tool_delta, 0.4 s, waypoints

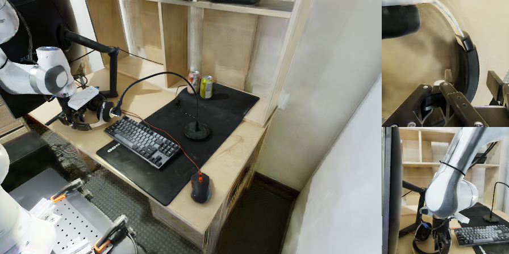R -519 586 710, -6 100 2, -32 0 -95, 51. Camera 628, 0 65 76, 100 0 0

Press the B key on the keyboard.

R501500437495501493460
